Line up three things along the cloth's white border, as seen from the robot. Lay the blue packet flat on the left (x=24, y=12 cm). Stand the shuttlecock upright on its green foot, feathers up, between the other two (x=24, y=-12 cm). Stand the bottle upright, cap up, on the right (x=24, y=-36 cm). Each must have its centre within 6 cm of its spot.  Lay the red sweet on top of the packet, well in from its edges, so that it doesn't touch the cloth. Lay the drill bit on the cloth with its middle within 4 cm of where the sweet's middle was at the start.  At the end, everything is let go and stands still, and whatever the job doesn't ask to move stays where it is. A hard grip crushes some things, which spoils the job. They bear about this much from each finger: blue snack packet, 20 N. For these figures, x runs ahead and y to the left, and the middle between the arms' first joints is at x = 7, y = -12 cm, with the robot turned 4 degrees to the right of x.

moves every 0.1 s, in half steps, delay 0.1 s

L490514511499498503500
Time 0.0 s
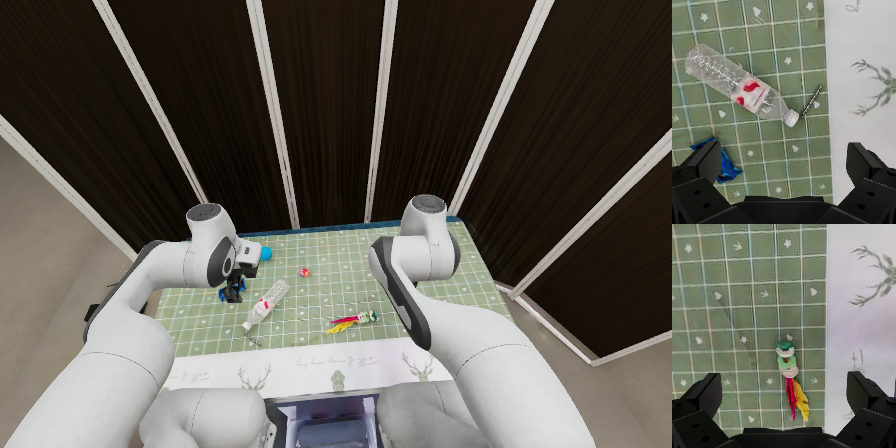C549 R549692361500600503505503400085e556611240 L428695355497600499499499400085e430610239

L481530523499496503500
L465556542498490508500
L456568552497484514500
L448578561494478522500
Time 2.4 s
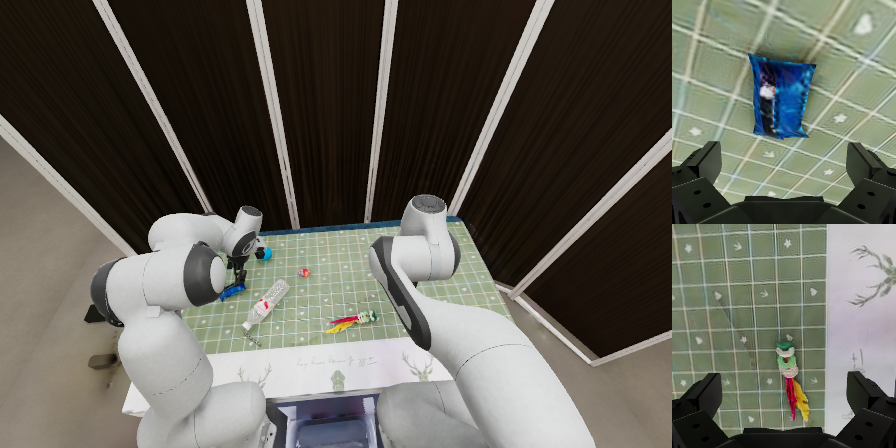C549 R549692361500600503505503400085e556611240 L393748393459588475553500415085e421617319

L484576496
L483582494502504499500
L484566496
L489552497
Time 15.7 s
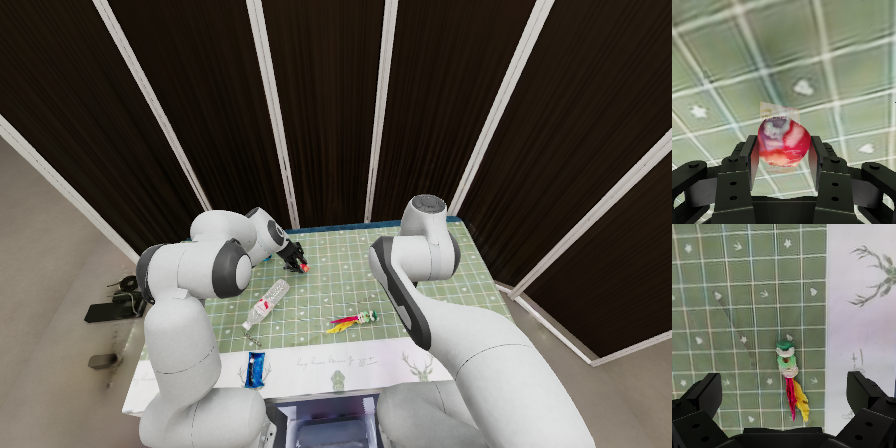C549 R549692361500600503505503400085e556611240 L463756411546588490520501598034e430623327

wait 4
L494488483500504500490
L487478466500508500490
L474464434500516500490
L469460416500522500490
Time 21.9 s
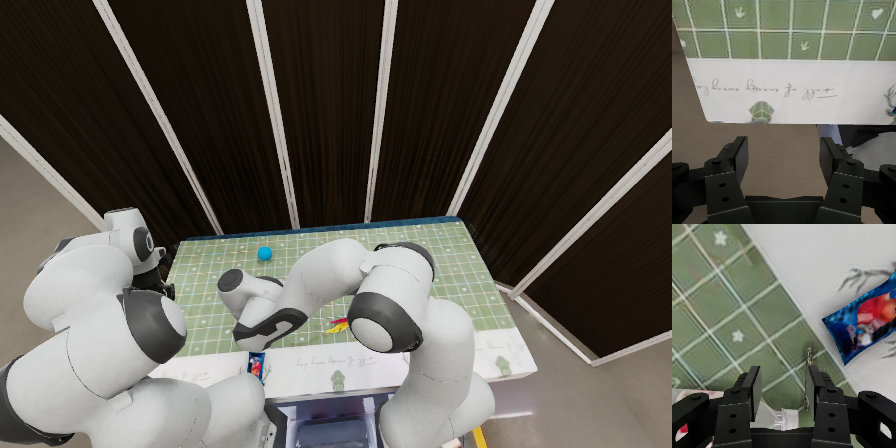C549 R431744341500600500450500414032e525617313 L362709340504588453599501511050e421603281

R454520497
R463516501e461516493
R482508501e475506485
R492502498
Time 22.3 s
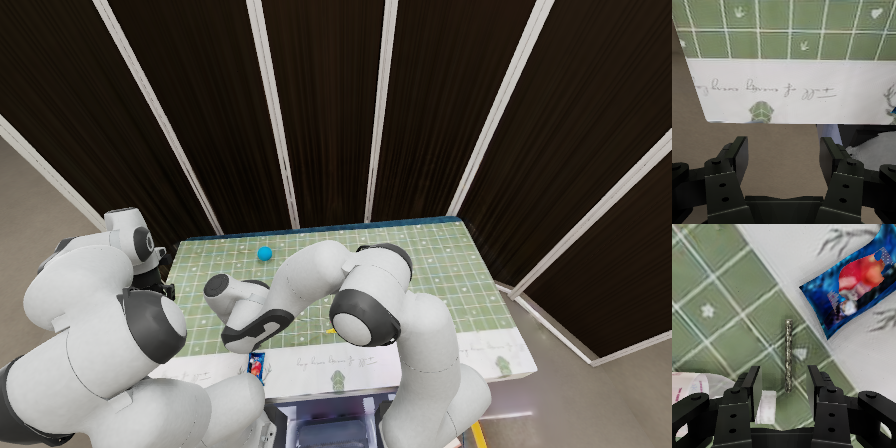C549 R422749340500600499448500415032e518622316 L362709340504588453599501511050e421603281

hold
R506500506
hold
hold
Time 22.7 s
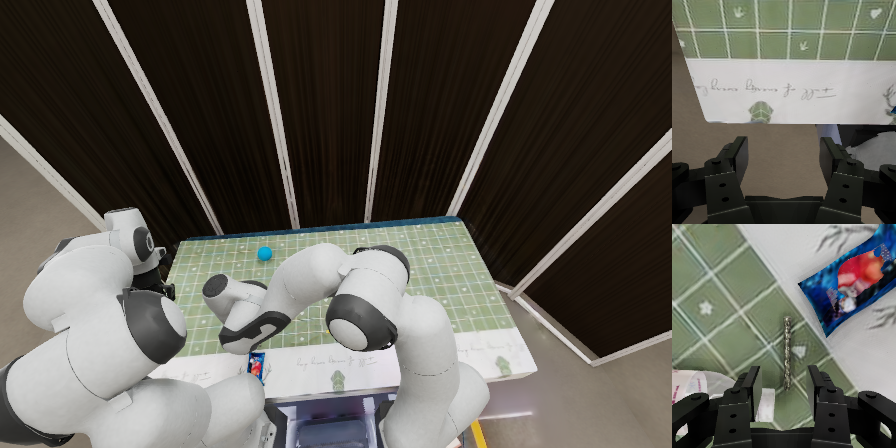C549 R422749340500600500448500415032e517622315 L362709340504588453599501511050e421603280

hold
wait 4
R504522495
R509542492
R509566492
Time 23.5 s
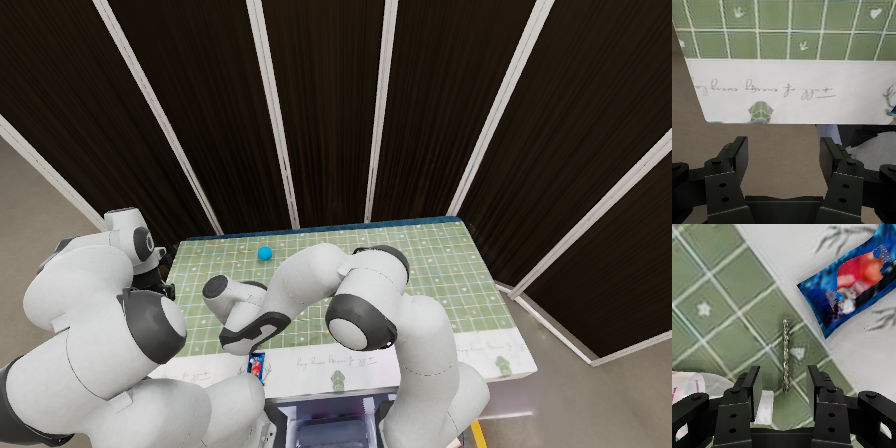C549 R423752339501600499448500414032e515623315 L362709340504588453599501511050e421603280

R504570495e464524498
R500558500e461520489
R496546498
R496526498
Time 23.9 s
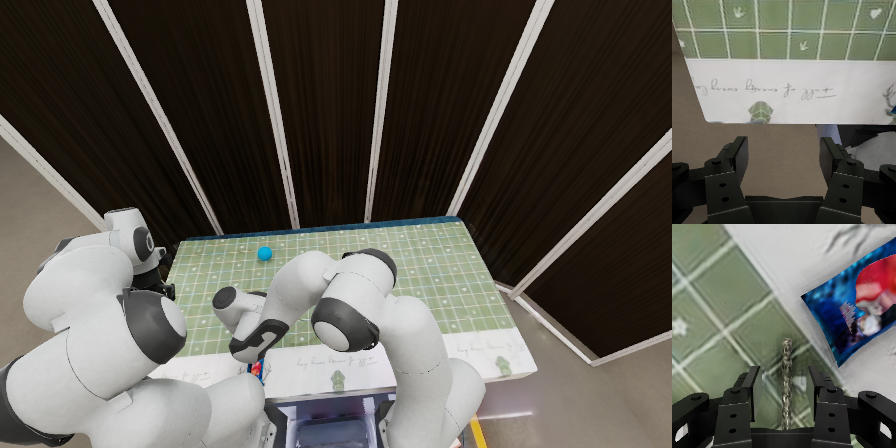C549 R423765338501600500448500414032e510627316 L362709340504588453599501511050e421603280

R499516505
R499506503e487500482
R499502498e485496474
R498500497500502500468
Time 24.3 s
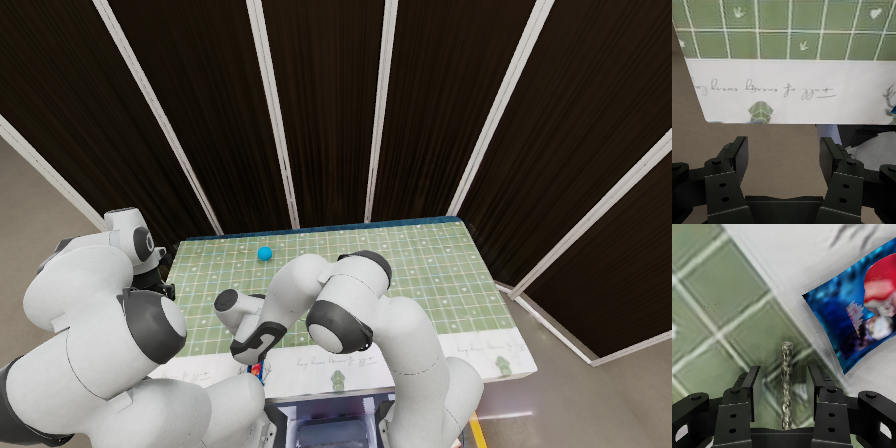C549 R423767339501600500448500415032e508629315 L362709340504588453599501511050e421603280

R499502498500502500468
R502502503500500500472
R505504504500500500481
R506504506500500500490
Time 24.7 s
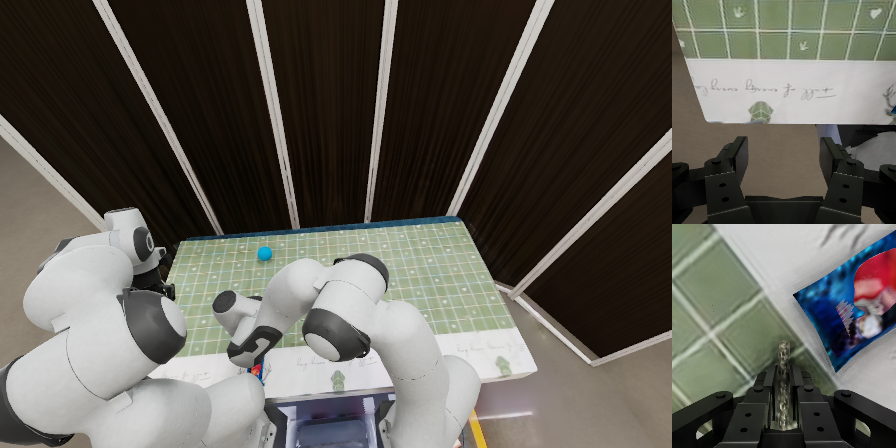C549 R423767338500600500448500415007e507628313 L362709340504588453599501511050e421603280

R504504502500500500493
R502504499500500500493
R502504499500500500493
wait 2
R502480499
R502458499
R502438499
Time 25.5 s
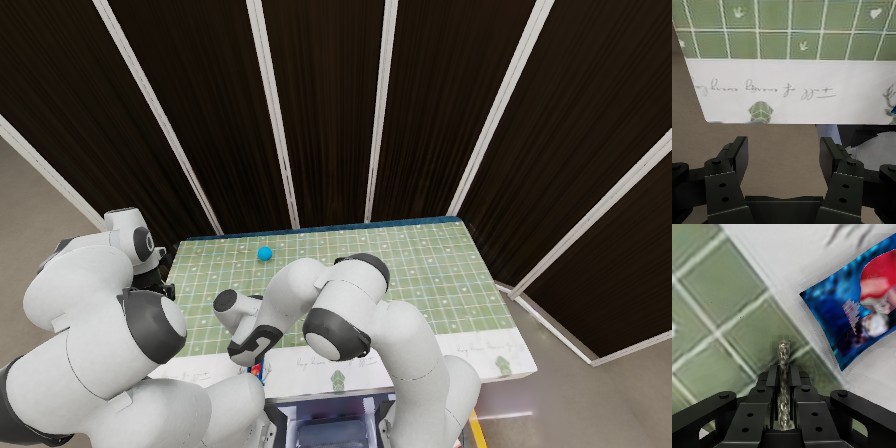C549 R423765339500600500447500415007e508627313 L362709340504588453599501511050e421603280

R501436495
R501468495e507482477
R502492496e498494485
R501504497
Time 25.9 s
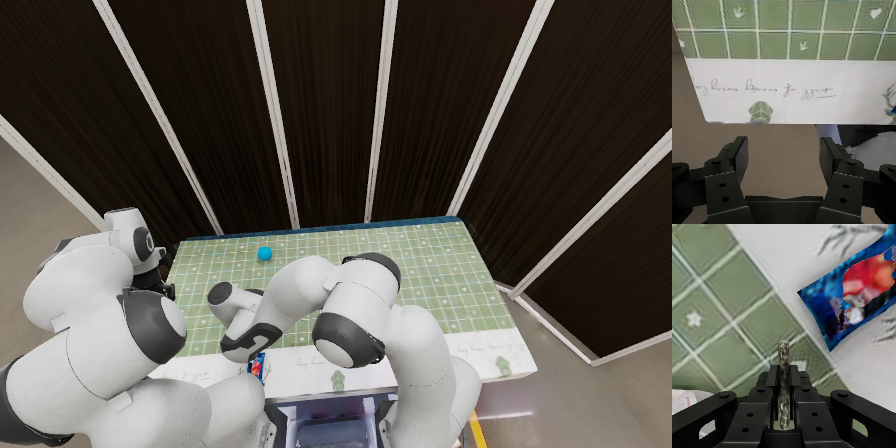C549 R423756339501600500447500415007e511622309 L362709340504588453599501511050e421603280

hold
hold
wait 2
R507486512
R516474527
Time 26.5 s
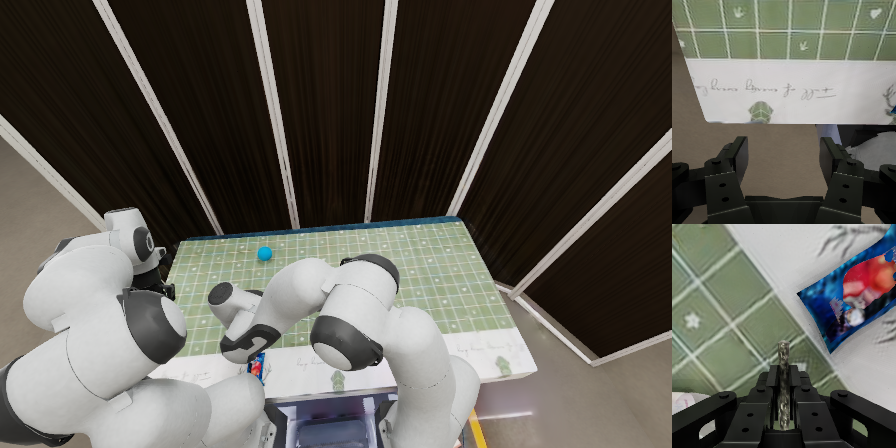C549 R423756339500600500447500415007e511622308 L362709340504588453599501511050e421603280

R533462555
R544460569
R552470588
R558480596
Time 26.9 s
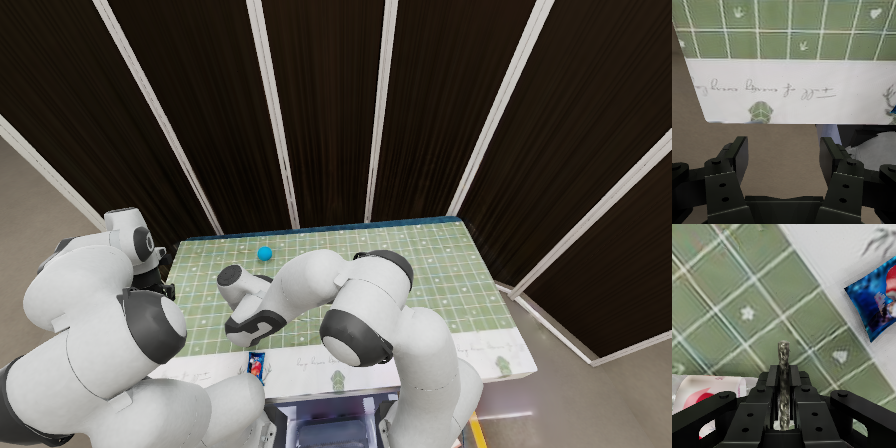C549 R430749351500600500447500415007e516619309 L362709340504588453599501511050e421603280

R560492604
R557496603
R556498602
R556500602
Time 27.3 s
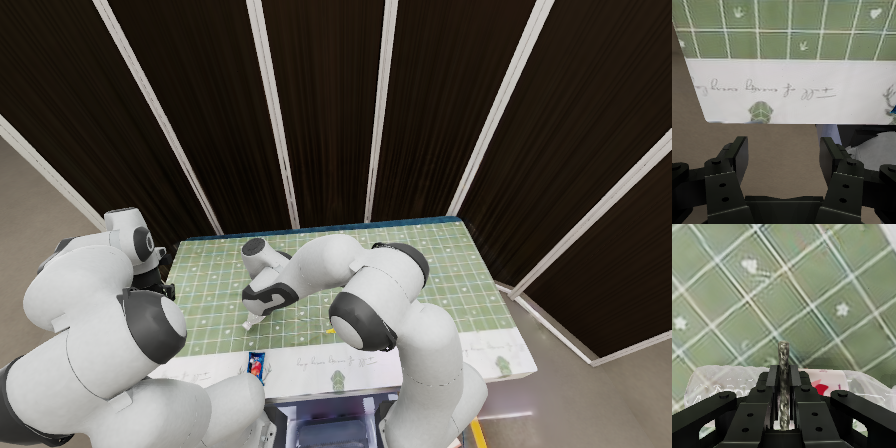C549 R443746373500600500447500415007e522619314 L362709340504588453599501511050e421603280

R557504603
R555508604
R552522599
R550532596
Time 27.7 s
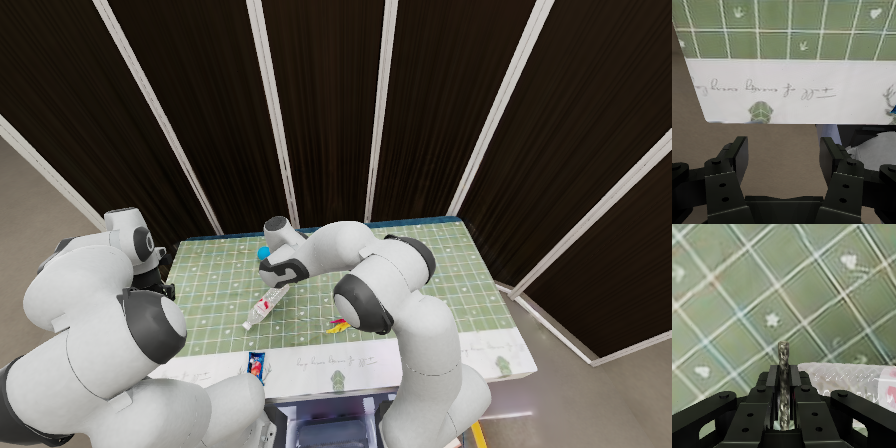C549 R455747395500600500447500415007e525623322 L362709340504588453599501511050e421603280

R537552573
R528562558
R513562530
R506556517
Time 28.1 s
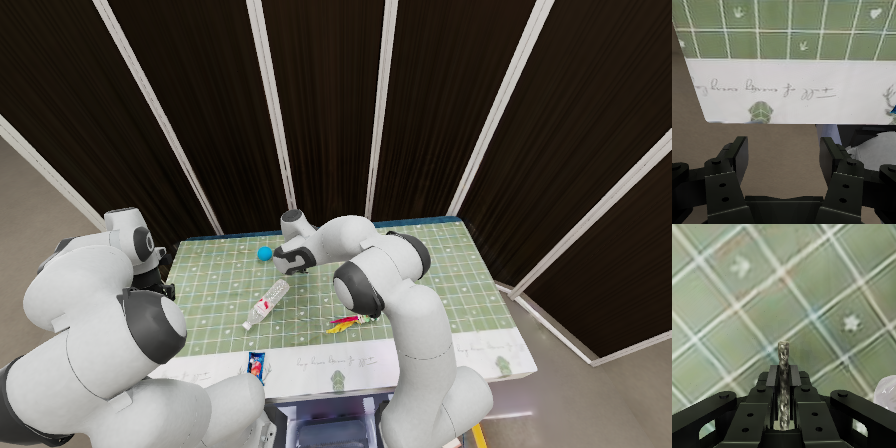C549 R463760409500600499447500415007e524632332 L362709340504588453599501511050e421603280

R502538508e483522510
R502528508e485516507
R500514504
R499506503
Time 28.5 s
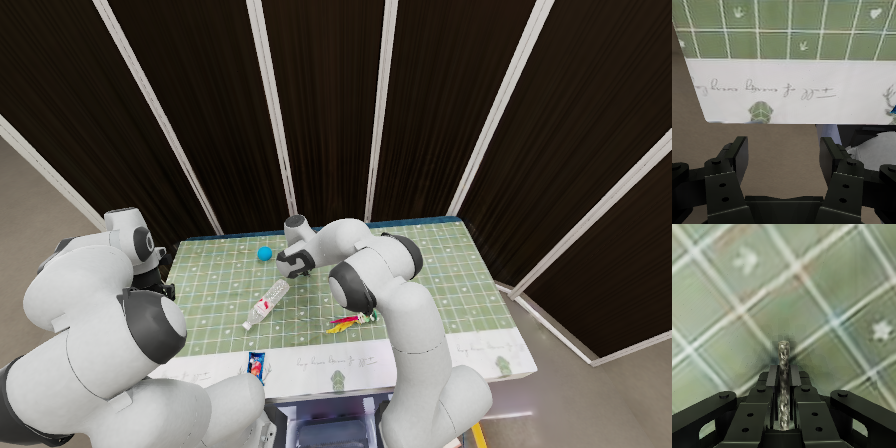C549 R464766410500600500447500415007e522636334 L362709340504588453599501511050e421603280

R499504503500500500519
R499502503500500500519
R498502501500500500518
R500502500500500500509
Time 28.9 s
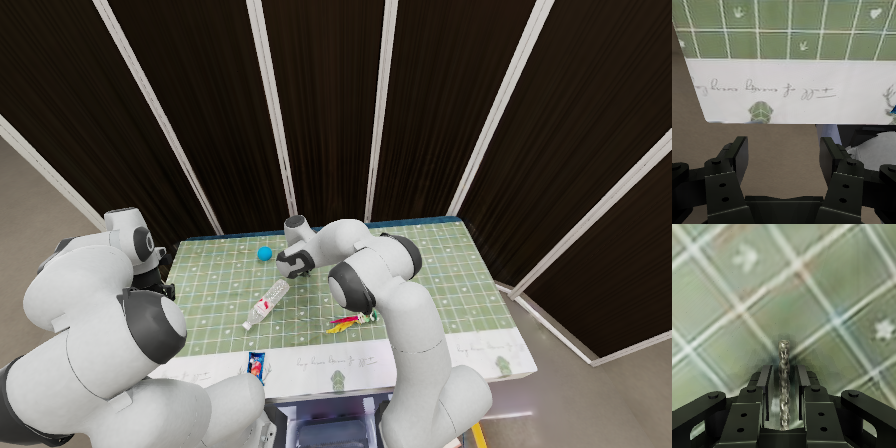C549 R464766411500600500447500415021e522636335 L362709340504588453599501511050e421603280

hold
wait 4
R500480500
R500458500
R512428486500496496500
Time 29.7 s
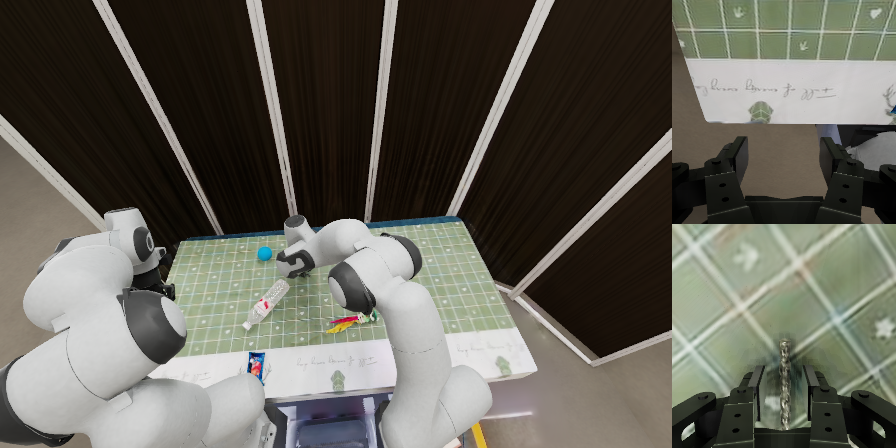C549 R464763411500600500447500415026e523633333 L362709340504588453599501511050e421603280

R525416471499492494500
R556434441496482486500
R578454423496474481500
R591476411495470475500
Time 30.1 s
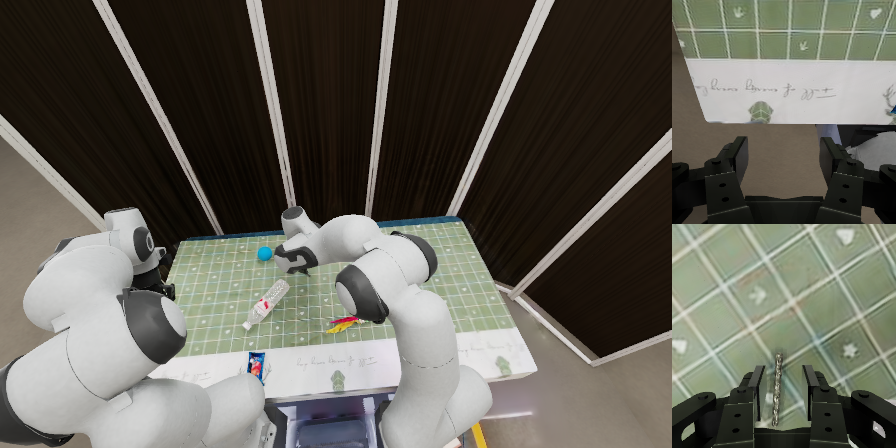C549 R471750404507600499456502410026e527624325 L362709340504588453599501511050e421603280

R588480413496466474500
R584484415496462470540
R582488416496462470540
R585490416497464472537
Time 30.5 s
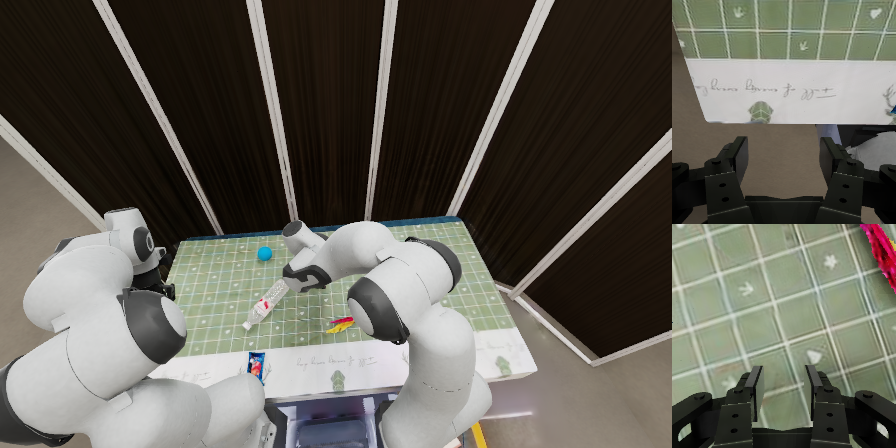C549 R489746386527596499482504402034e532614313 L362709340504588453599501511050e421603280

R588490417497464472528
R582488423497468476519
R573488428498474480511
R559490443499482487500
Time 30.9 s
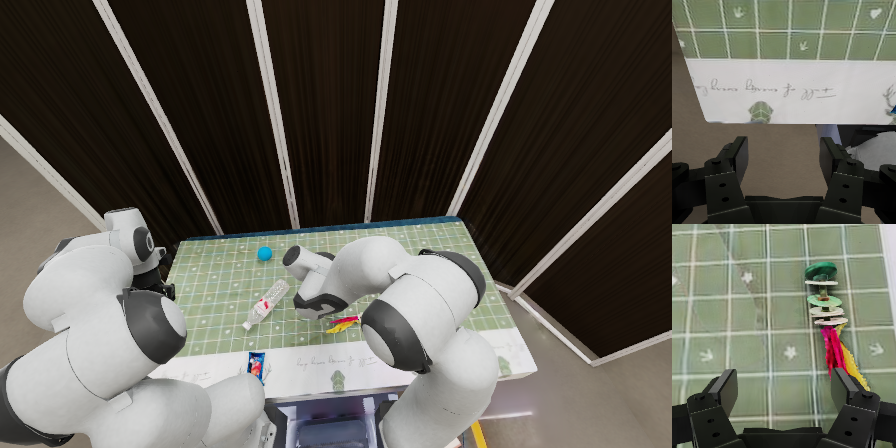C549 R505745369544590505508502400065e537608302 L362709340504588453599501511050e421603280

R554494449500486488500
R535496465500492493500
R527496472501494497500
R514496489
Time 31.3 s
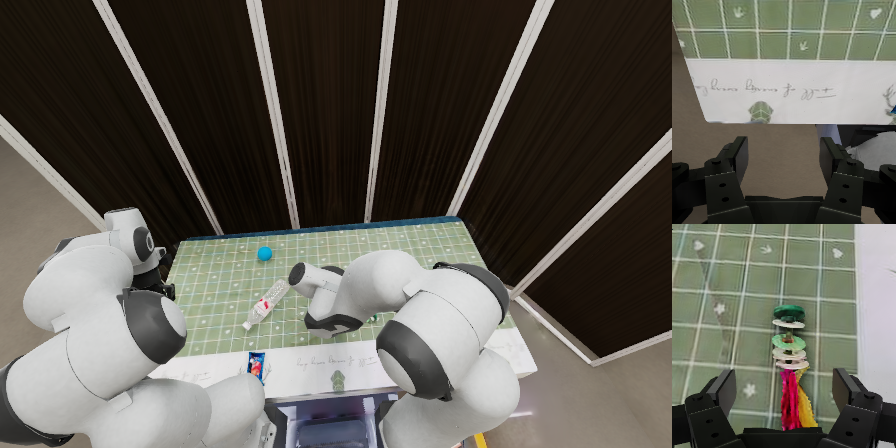C549 R515744360549587509517500401066e541605294 L362709340504588453599501511050e421603280

R507498496
hold
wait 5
R509524504500502500500
R519548508
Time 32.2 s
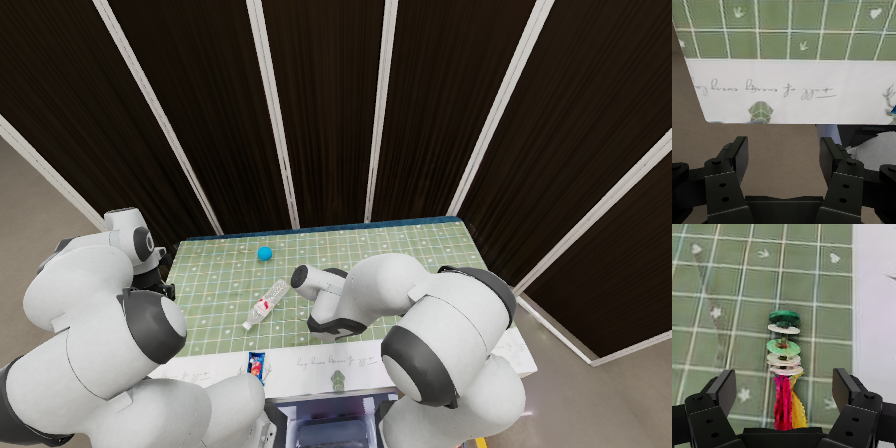C549 R516744359549586509517501402066e541605293 L362709340504588453599501511050e421603280

R534576510500504500500
R541582510
R537568508
R529554506
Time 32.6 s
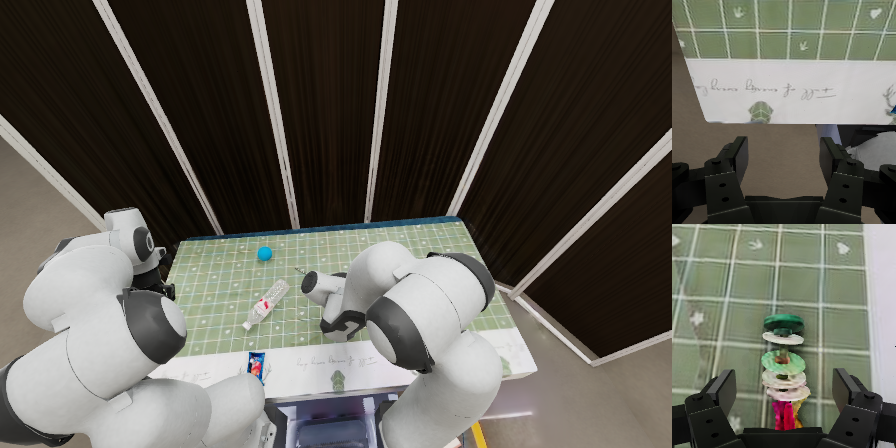C549 R524760361550586508515500401066e538609304 L362709340504588453599501511050e421603280

R516532504
R511518503
R504506502
R501502502
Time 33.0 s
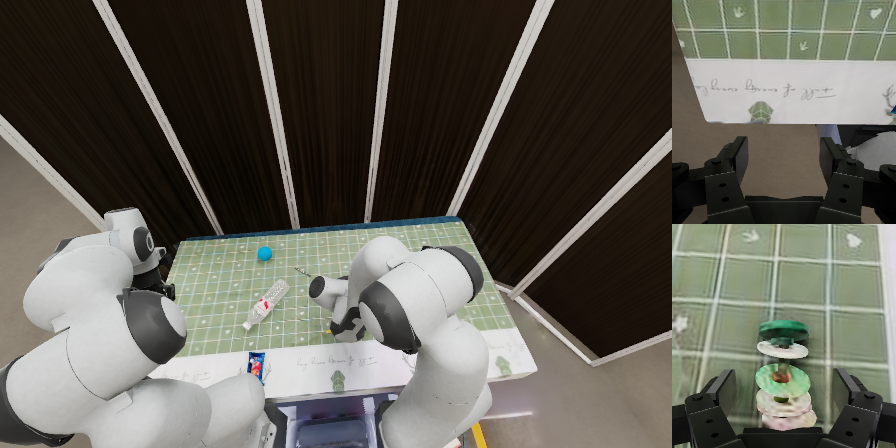C549 R527764361550586508515501401066e536611309 L362709340504588453599501511050e421603280

R498502501500500500460
R500502500500500500460
R500502500500500500460
R500500500500500500460
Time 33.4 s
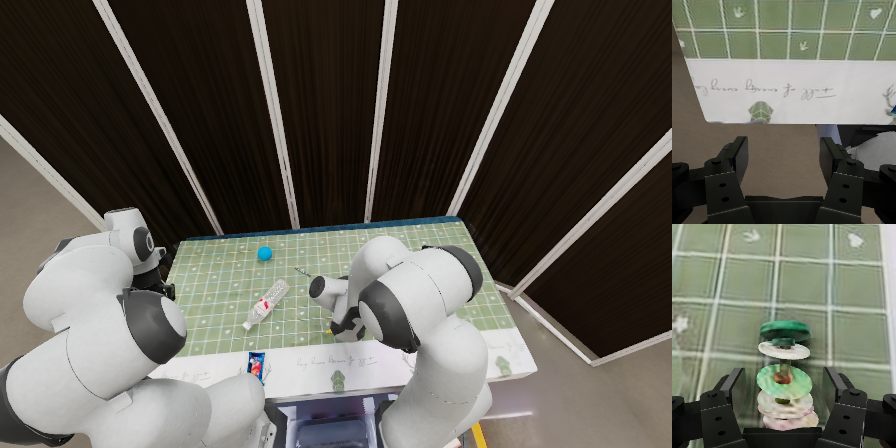C549 R527765361550586508516501401044e536611310 L362709340504588453599501511050e421603280

R500500500500500500460
R500500500500500500465
R500502500500500500470
R500502500500500500470
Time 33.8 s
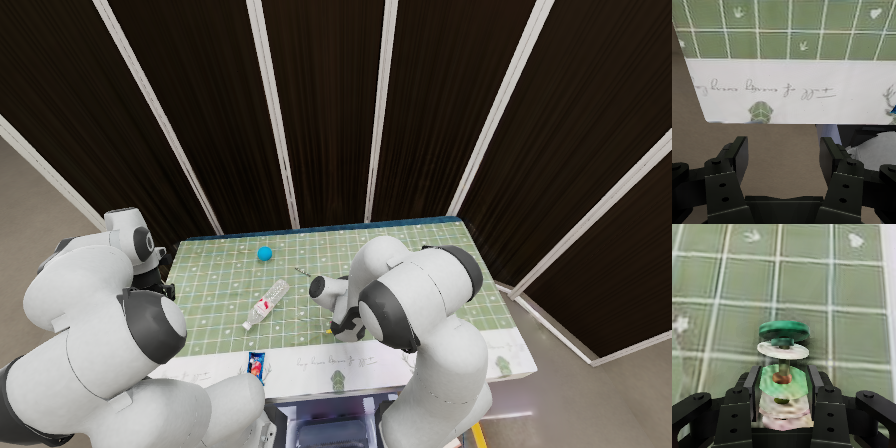C549 R527765361550586508516501401030e537611309 L362709340504588453599501511050e421603280

R500478500500500500470
R500456500
R501436497
R500436496
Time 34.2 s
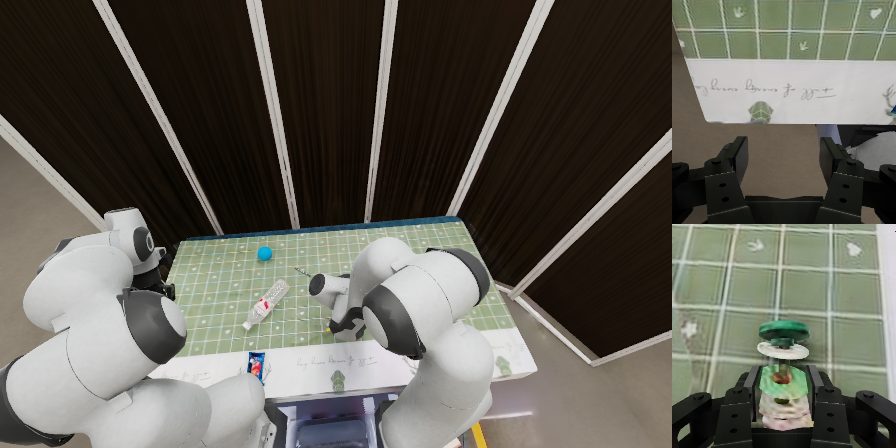C549 R527759362550586509516501401030e538609306 L362709340504588453599501511050e421603280

R501468495
R501490497
R501504497
hold
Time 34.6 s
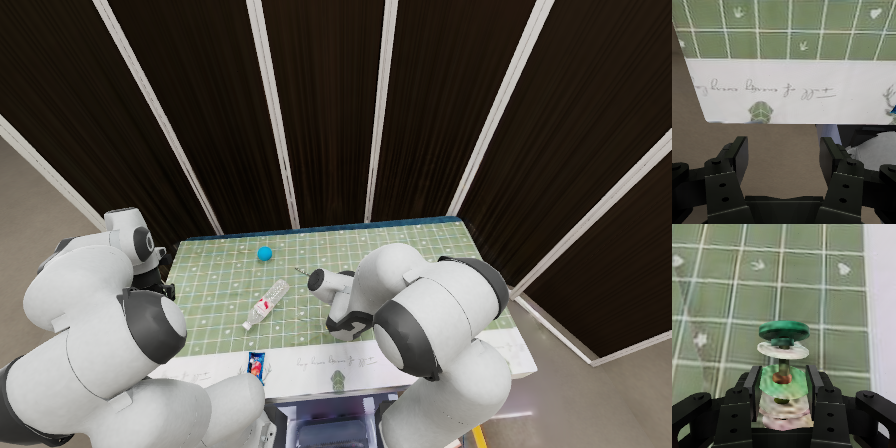C549 R527753361550586509516501401030e541607299 L362709340504588453599501511050e421603280

hold
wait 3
R489482490495498508490
R480466479493496516490
R467454461488494531490
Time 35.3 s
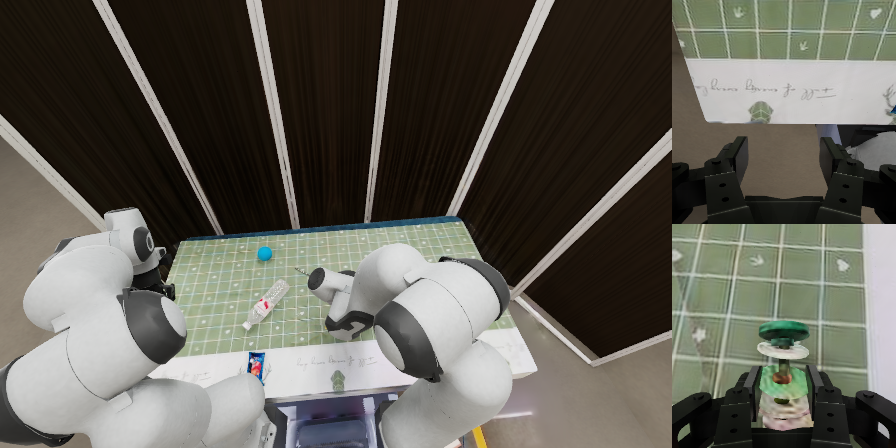C549 R525752361547588507516499401030e542606297 L362709340504588453599501511050e421603280

R461460446482490541490
R457476444479488547490
R458484449479488547490
R457494451479490547490
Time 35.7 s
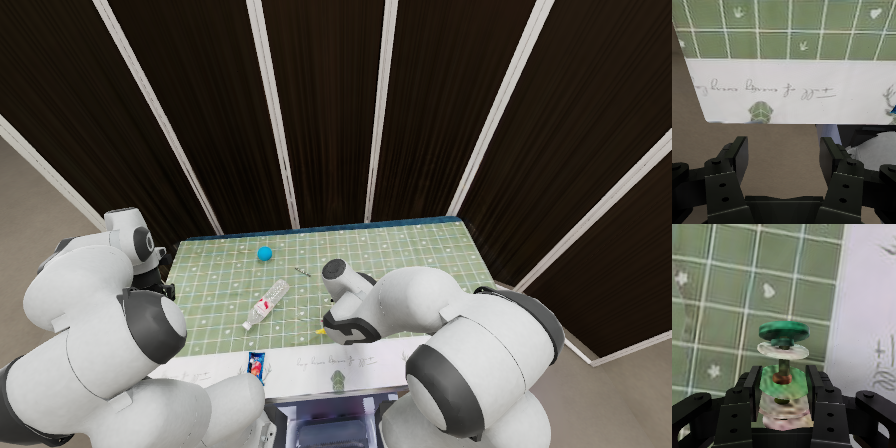C549 R517745351520598499525494403030e551603281 L362709340504588453599501511050e421603280

R456494454479490547490
R460496456481488546490
R460496456480488549490
R460500456480488549490
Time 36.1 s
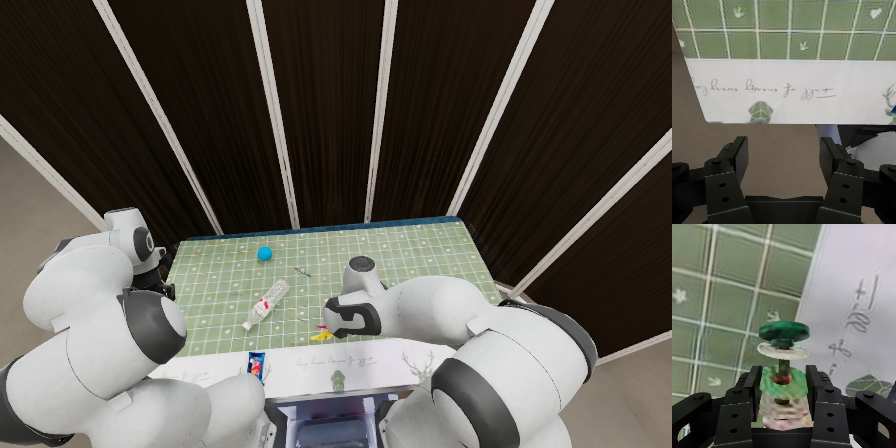C549 R508744341484597483536490407030e558602278 L362709340504588453599501511050e421603280

R460500456479488547490
R458500457481490546490
R458502457481490546490
R458508457481488546490
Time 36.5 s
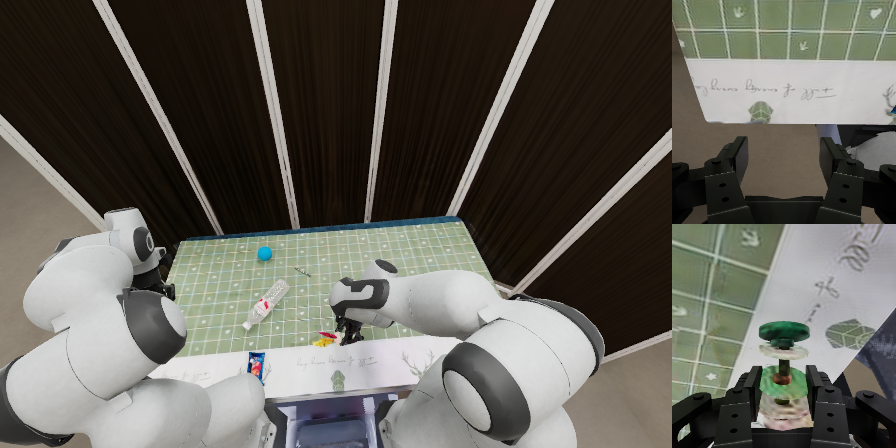C549 R500744332455583468547492412030e559603283 L362709340504588453599501511050e421603280

R457512456481488546490
R455526457481490546490
R454538455480490545490
R468552470486492532490
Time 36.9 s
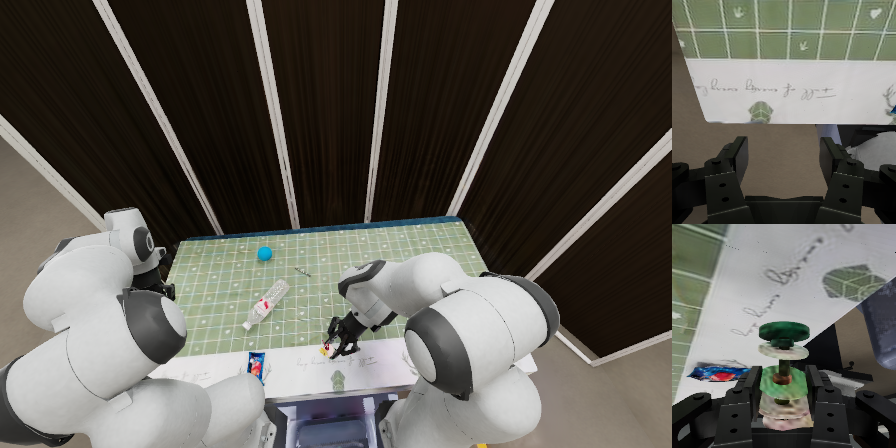C549 R492747323436562455555496417030e549605294 L362709340504588453599501511050e421603280

R478556483492494521490
R487540494499498510490
R493528497
R498514501
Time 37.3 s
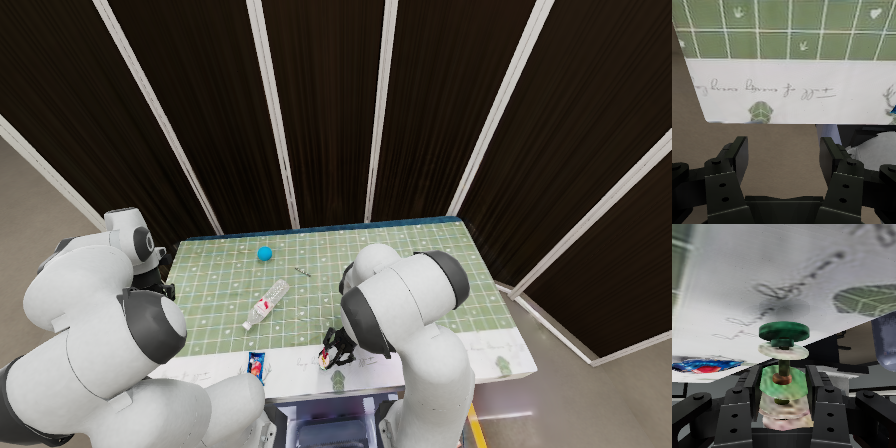C549 R488756319430550449558499419030e529613308 L362709340504588453599501511050e421603280

R498508501
R500504500500500500540
R502504499500500500540
R502500499498500501540
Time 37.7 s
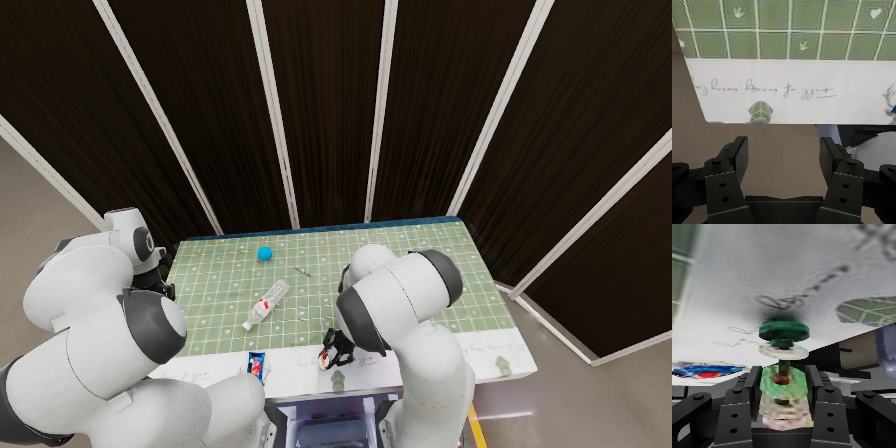C549 R488758319430551450558499419034e527614309 L362709340504588453599501511050e421603280

R500502500498500501537
R500502500500500500529
R500502500500498500520
R502500499500500500511
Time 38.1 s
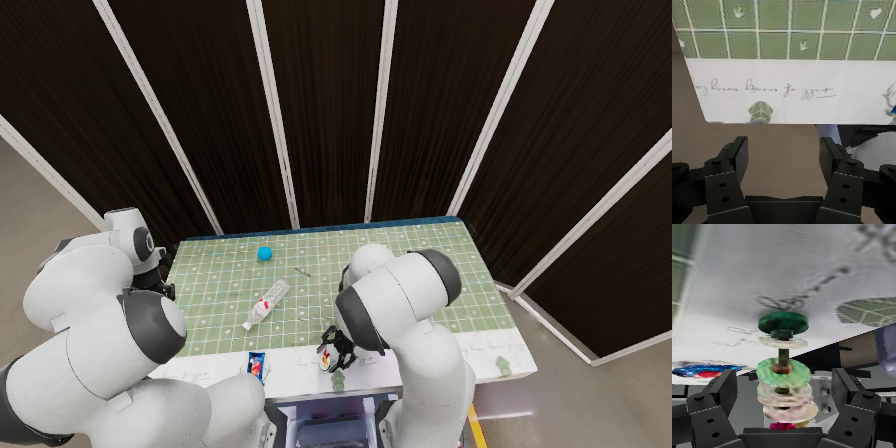C549 R488758319430550449558499419074e527614309 L362709340504588453599501511050e421603280

hold
hold
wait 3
R513484511 L500482500
R529470522 L500466500
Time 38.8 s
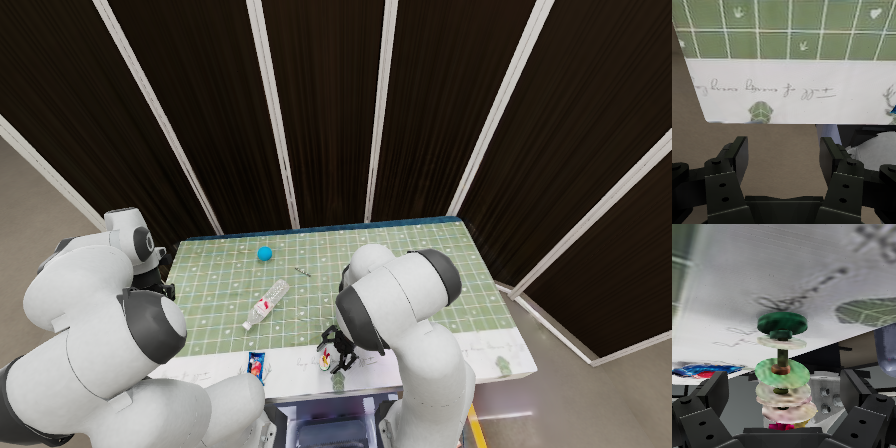C549 R488758319430550449558499419076e528613309 L362709340504588453599501511050e421603280

R551444542501500497500 L500440500
R563430551 L502432499
R519426568514496485500 L502436499
R473430579525492476500 L502446499
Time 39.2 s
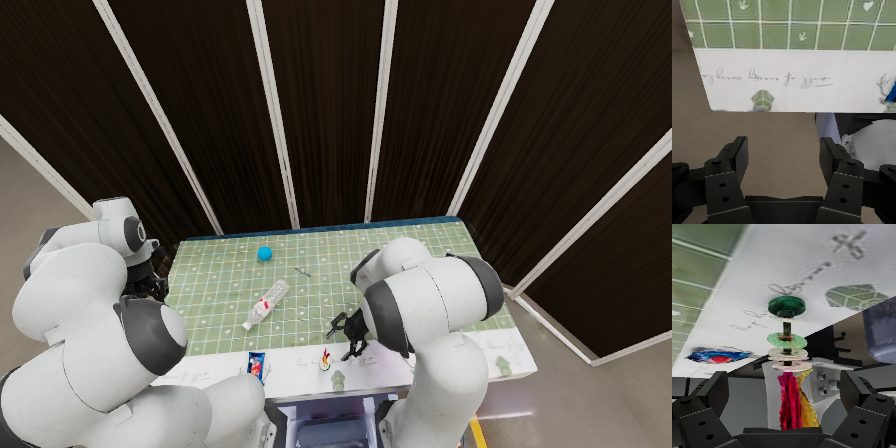C549 R498747329431553451558500419076e540608303 L362697340504588453599501511050e423603277

R411454565535488465500 L500462500
R397480546536488462500 L500468500
R403506532536490460509 L500484500
R406500533537490461509 L502496499
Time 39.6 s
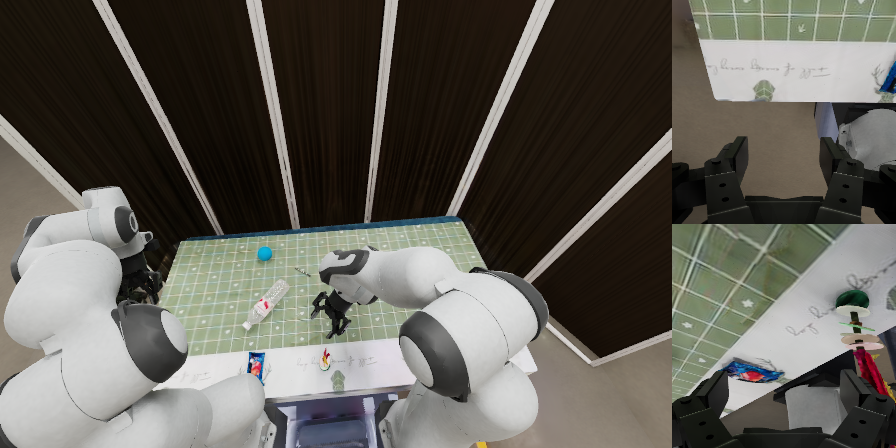C549 R482739341450578462565505425078e549604292 L362689340504588453599501511050e424603275

R412496536538490463506
R416500534537490461500
R415500532537492461500
R411498535538492463500
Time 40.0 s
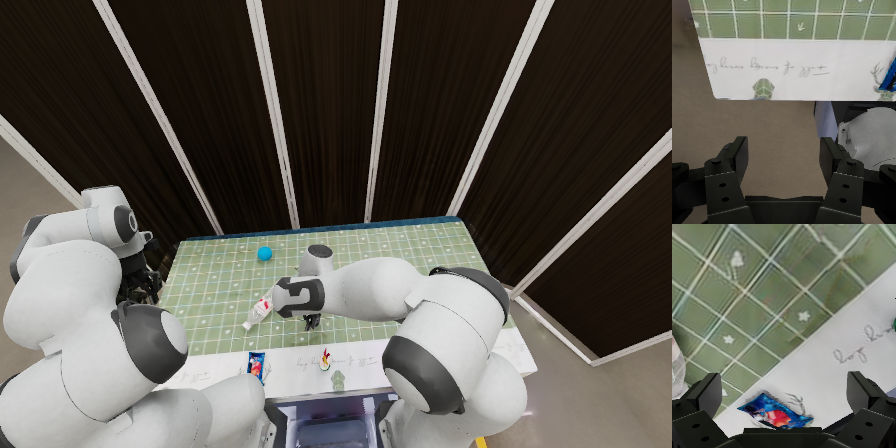C549 R463738348476596483573506432085e539605291 L362689339505588453599501511050e424602275

R408498537538490463500
R404496539537490461500
R399494542536492462500
R395492539534492468500
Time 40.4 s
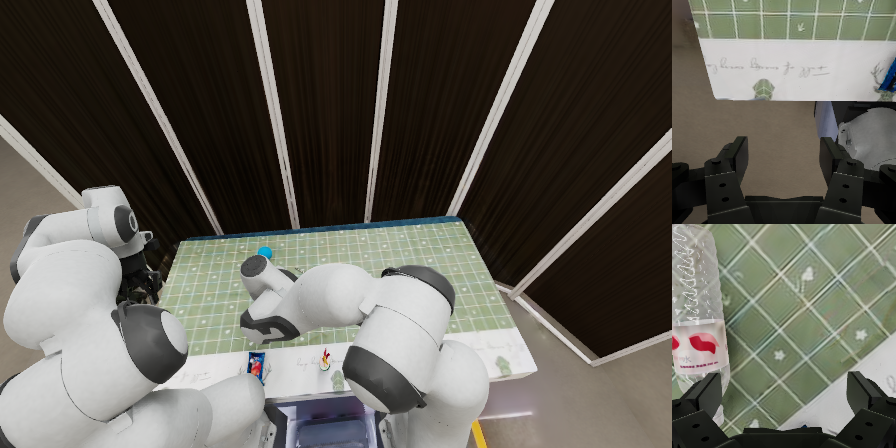C549 R444737355502600509580504440085e523610293 L362689340504588453599501511050e424602275

R409494536527494475500
R422496530519496481500
R445496521512498488500
R458496516508500493500
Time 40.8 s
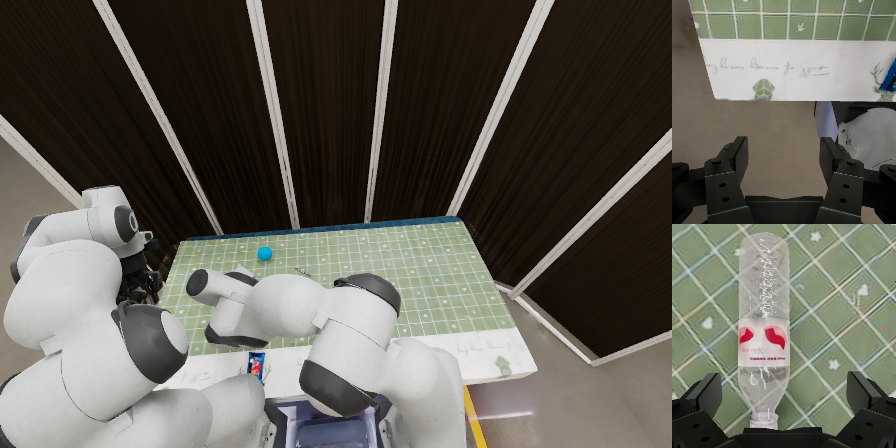C549 R427736361517595526583500444085e507619293 L362689340504588453599501511050e424603275

R481498507
R492500502
hold
hold
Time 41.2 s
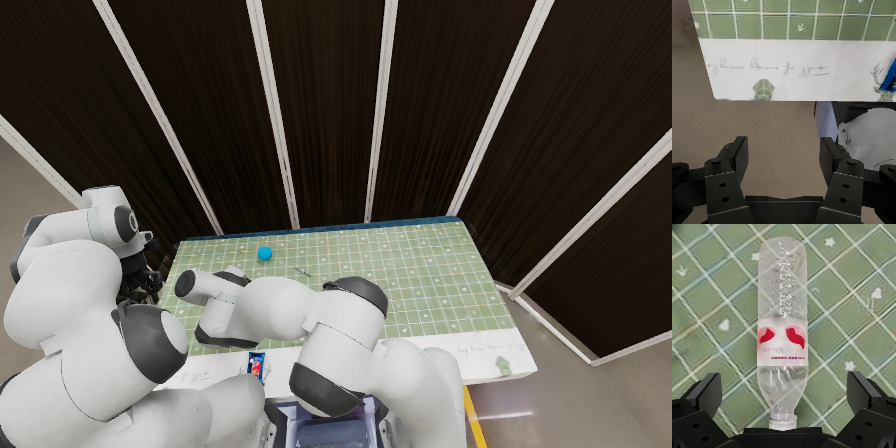C549 R423736363520594529583500444085e503623294 L362689340504588453599501511050e424603275

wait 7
R502522508
R506542517
R510574529
R512588532500502500500
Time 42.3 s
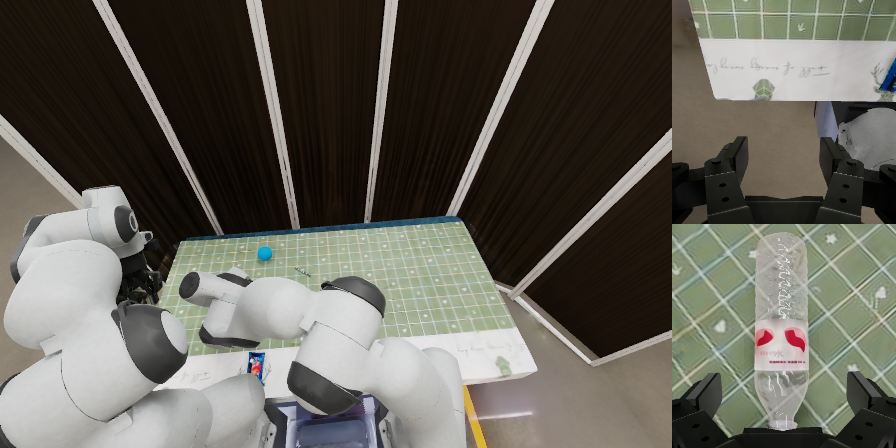C549 R424741364520594528583500443085e502624295 L362689340504588453599501511050e424603275

R512584528
R512574523
R507556519
R508546516
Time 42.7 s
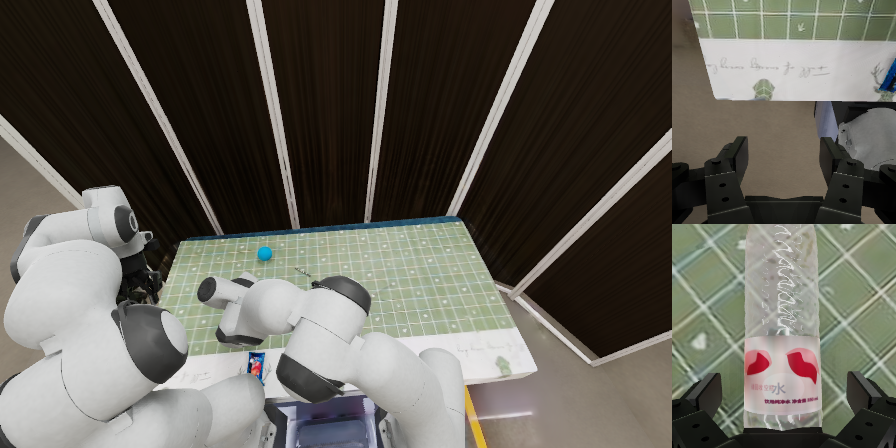C549 R428759370520594528582500443085e496632299 L362689340504588453599501511050e424603275

R503530512
R501518509
R498506504
R499504503
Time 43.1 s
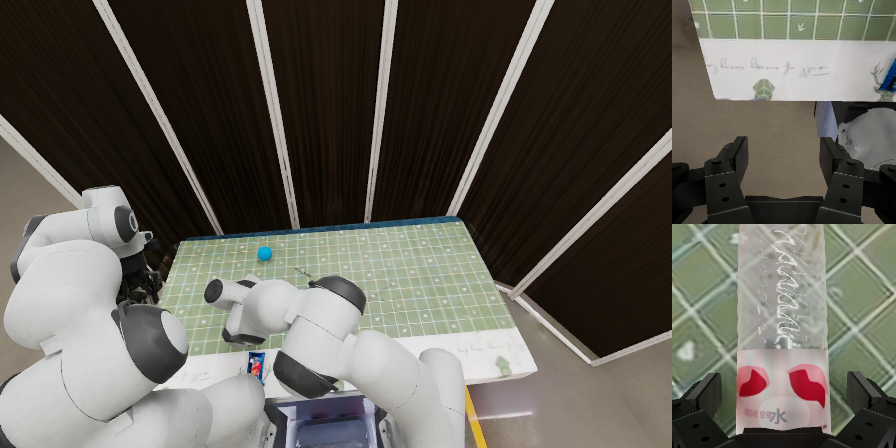C549 R428763371520594528582500443085e494634301 L362689340504588453599501511050e424603275

R498504501500500500460
R499504503500502500460
R499502503500500500460
R499502503500500500460
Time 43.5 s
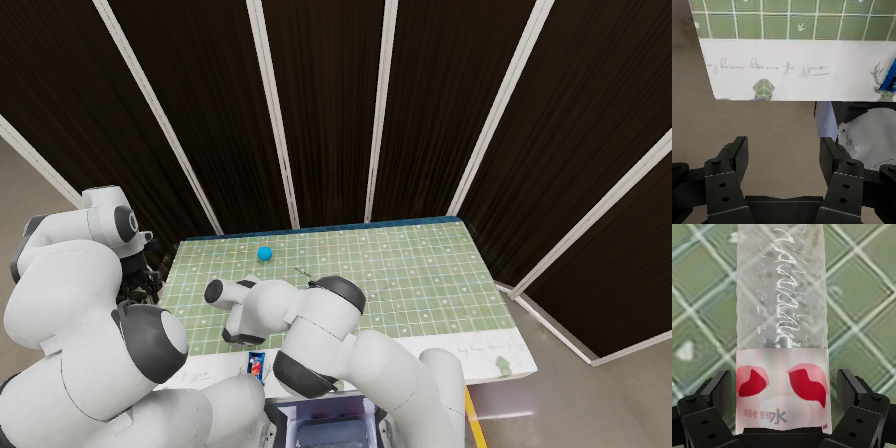C549 R428764371520594528582500442067e494634301 L362689340504588453599501511050e424603275

R498502501500500500460
R500502500500500500460
R500504500500500500460
R500504500500500500460
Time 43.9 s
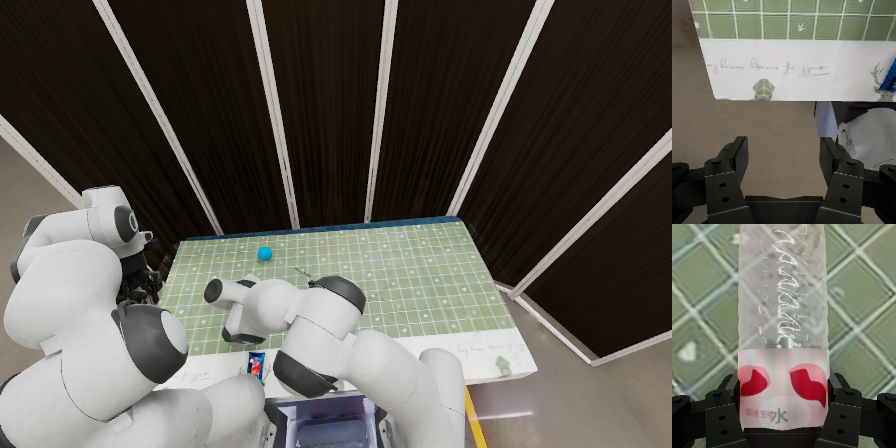C549 R428763372520594528582500443048e494634301 L362689340504588453599501511050e424603275

R500504500500500500460
hold
R500480500
R500458500
R502438499
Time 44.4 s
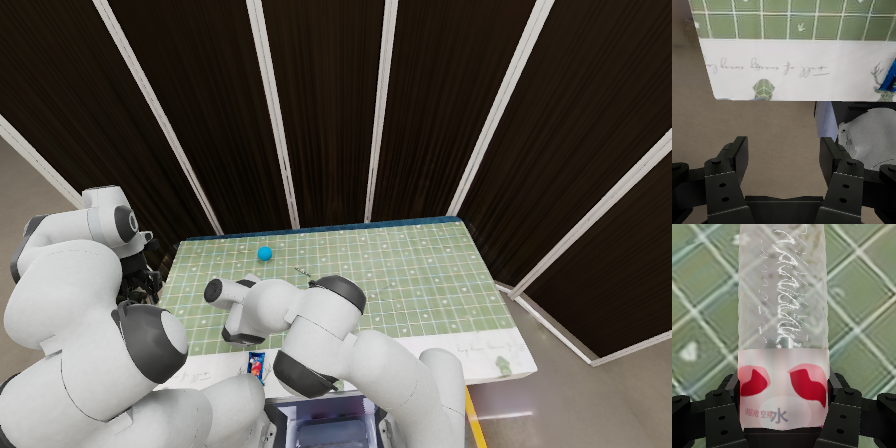C549 R428761372520594528582500443048e495633301 L362689340504588453599501511050e424603275

R503434498
R503466498
R503492498
R502504499
